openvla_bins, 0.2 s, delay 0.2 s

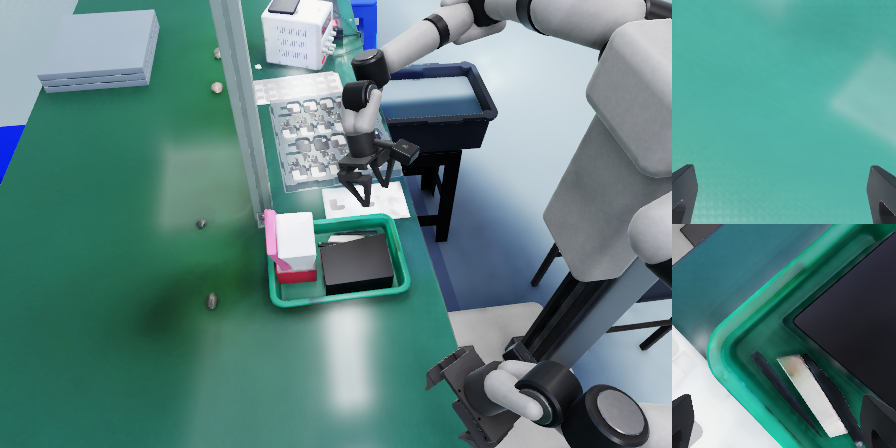R 78 -64 959, 26 83 49, -55 54 -64, 75. L 163 269 692, -31 54 78, 55 78 -31, 74. Camera 834, 0 -63 -78

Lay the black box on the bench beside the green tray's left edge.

121 133 131 120 154 139 193 114 107 151 156 124 88 202
